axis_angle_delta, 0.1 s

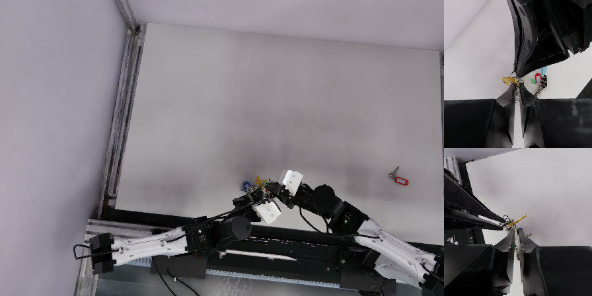R 190 54 209, 33 90 -30, 94 -35 0, 1. L 166 83 215, 73 -60 -33, -68 -65 -33, 3. Camera 11 173 1369, 23 3 -97, 11 -99 0

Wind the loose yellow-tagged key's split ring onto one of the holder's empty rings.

right position: -0.3 0.1 -0.2; rotation: -0.85 0.44 -0.27 0.7; gripper: 0.0
left position: 0.4 0.3 0.0; rotation: -0.13 -0.29 0.95 7.1; gripper: 0.0
